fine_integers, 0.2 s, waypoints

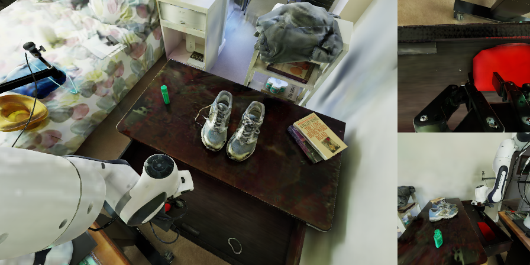R 371 -153 -63, -12 -4 -99, -23 97 -1, 36. Camera 378 -298 709, 35 30 -89, 66 -75 1
37120,-15253,-6335,3518,-29937,326,3551

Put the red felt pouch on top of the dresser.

37446,-15212,-10855,3794,-29816,308,3561
